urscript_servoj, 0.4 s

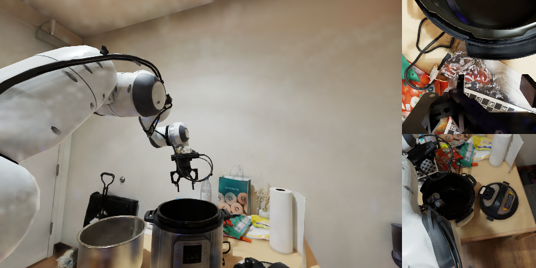R joints 7 41 3 -71 -13 107 -17, 721 76 265, -5 -19 -98, -53 83 -14, 70. Camera -31 -299 487, 92 38 8, 37 -93 4
servoj([0.1269, 0.7092, 0.0583, -1.2386, -0.2272, 1.8729, -0.2979])
rq_move(53)

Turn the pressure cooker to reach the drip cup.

servoj([0.1604, 0.7484, 0.0304, -1.1883, -0.2336, 1.8376, -0.2709])
rq_move(51)
